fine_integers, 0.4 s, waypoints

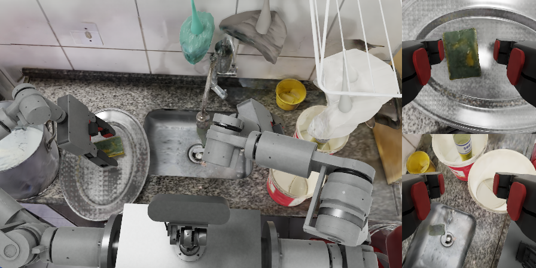R 376 -275 245, 28 -46 -84, -94 -32 -14, 106. L 409 340 47, 6 -30 -95, -99 -17 -1, 106. Camera -129 -34 1334, 43 2 -90, 6 -100 0
37596,-27534,24459,22694,-16871,7665,10600,40913,34015,4682,22351,-18889,3671,10600

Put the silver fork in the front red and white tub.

22940,-30368,20811,19980,-21565,3321,10600,40914,34014,4685,22359,-18895,3668,10580
